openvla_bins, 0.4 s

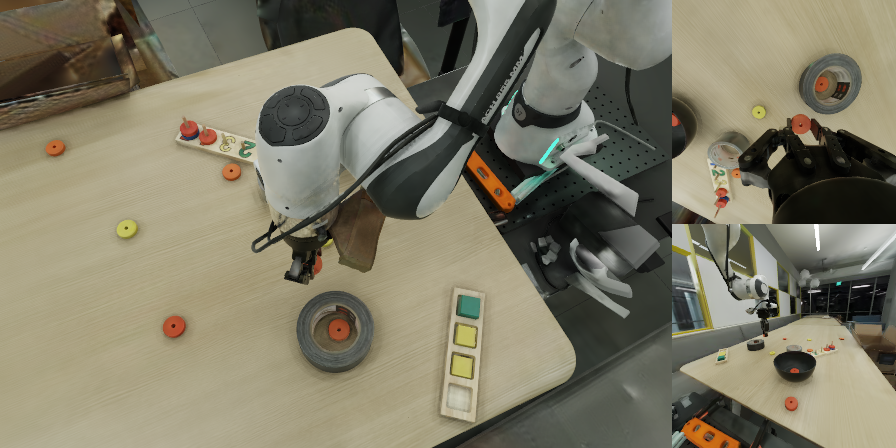R -40 61 739, 1 48 88, -28 84 -46, 36. Camera 795, 0 -46 -89

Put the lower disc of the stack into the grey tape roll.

146 164 116 128 128 129 0
